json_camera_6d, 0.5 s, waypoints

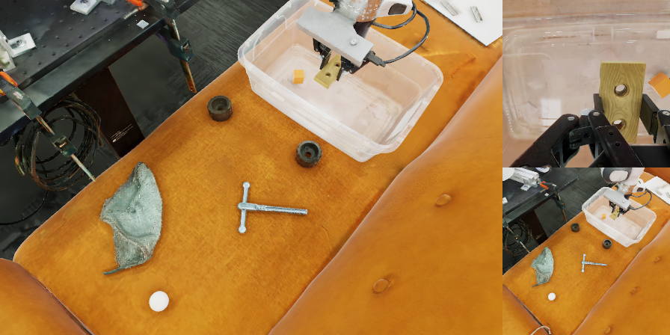R 180 -216 772, -4 42 91, -76 -60 25, 39. Camera 729, 0 -44 -90
{"arm": {"position": [0.180, -0.216, 0.772], "rotation": [-0.650, 0.676, -0.347, -0.759, -0.603, 0.246], "gripper": 0.039}}

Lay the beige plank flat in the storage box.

{"arm": {"position": [0.199, -0.186, 0.839], "rotation": [-0.622, 0.704, -0.341, -0.782, -0.576, 0.237], "gripper": 0.023}}
